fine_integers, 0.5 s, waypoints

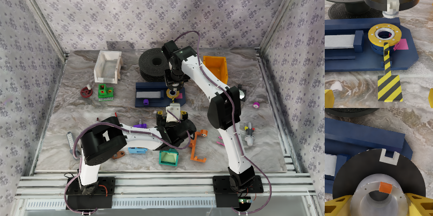R 442 -60 131, 26 5 -96, 21 -98 1, 42. L 297 -38 90, 91 0 -41, -1 -100 -1, 80. Camera -161 -6 947, 49 1 -87, -1 -100 -1
44234,-6019,13139,-30775,-3370,-4220,4184,29719,-3837,8994,-26368,230,-17000,8010

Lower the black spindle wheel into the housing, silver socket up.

43697,-4993,10600,-30514,-4026,-3769,2930,29856,-5064,9550,-25570,-632,-18108,7956
